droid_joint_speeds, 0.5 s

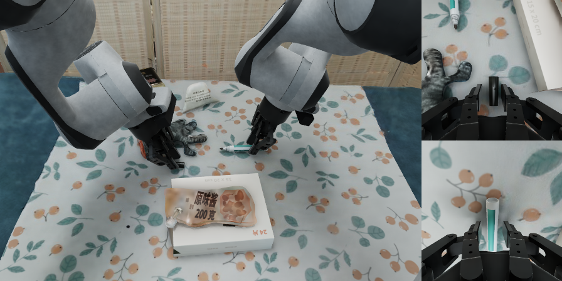R joints 5 34 2 -115 32 147 22, 588 -144 25, -2 30 -95, -100 -5 0, 31. L joints -1 31 -13 -123 -44 149 78, 530 65 28, -4 -46 -89, -100 9 0, 28. Camera -57 3 679, 71 -4 -71, -2 -100 4

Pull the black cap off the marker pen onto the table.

[0.00, -0.06, -0.01, -0.02, -0.02, -0.04, 0.02, 0.55, 0.01, -0.07, 0.00, -0.03, 0.02, -0.04, -0.02, 0.67]
